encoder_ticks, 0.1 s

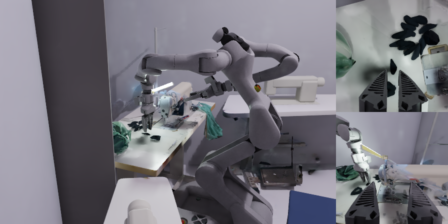R joints -142 3 9 -160 6 1 7, 282 -259 210, 93 1 -37, 2 -100 1, 119. L joints -38 8 115 -66 -167 40 58, 481 -31 42, 1 0 -100, -22 -97 -1, 40. Camera -327 1667 840, 34 -87 -34, -93 -37 0
431,2086,2147,233,2119,2055,2130,119,1612,2139,3356,1291,152,2507,2710,40

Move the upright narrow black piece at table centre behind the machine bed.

431,2086,2147,233,2119,2055,2130,119,1611,2135,3356,1294,148,2507,2712,41
